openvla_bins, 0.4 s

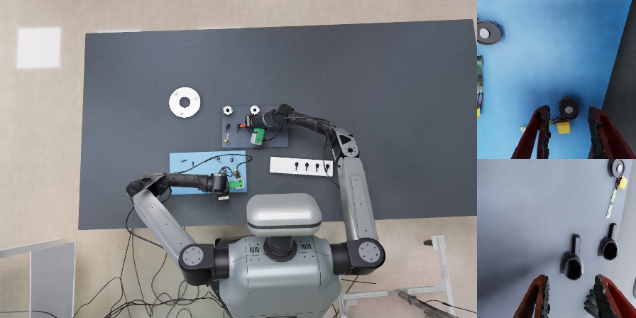R 29 -143 1473, -62 12 78, -79 -6 -61, 27. L -64 119 1455, 5 12 99, 15 98 -13, 24. Camera 1482, 0 -13 -99

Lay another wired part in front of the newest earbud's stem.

130 128 128 128 128 128 85 128 128 130 126 128 130 75
